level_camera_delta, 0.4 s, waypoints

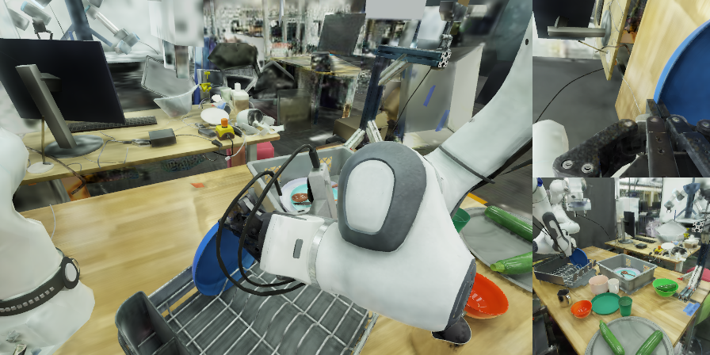R -63 321 353, -71 32 63, 31 94 -14, 3. Camera 546, 1 54 84, 100 -2 0

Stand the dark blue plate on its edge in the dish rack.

R493510498501498500497
